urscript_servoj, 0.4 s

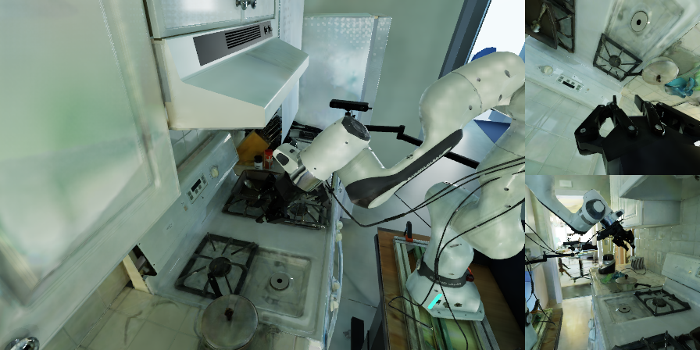R joints 28 -18 -13 -141 -35 158 12, 553 149 322, 61 2 -79, -43 85 -31, 47. Camera 392 683 803, 23 -81 -54, -96 -27 0
servoj([0.4960, -0.3153, -0.2206, -2.4645, -0.6075, 2.7541, 0.2079])
rq_move(120)

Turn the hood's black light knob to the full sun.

servoj([0.4229, -0.6444, -0.2818, -2.5858, -0.7116, 2.6809, -0.0296])
rq_move(122)
